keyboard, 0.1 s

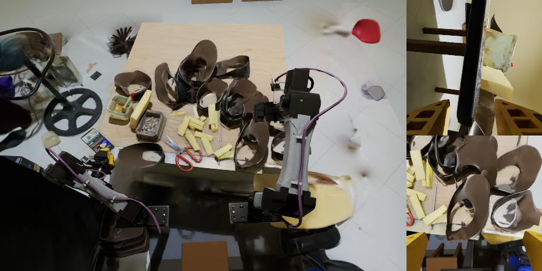R 231 665 429, -2 89 45, 100 2 2, 93. L -456 957 416, 14 15 98, -3 -99 15, 40. Camera 963, -2 88 47, 100 2 0

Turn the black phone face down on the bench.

-
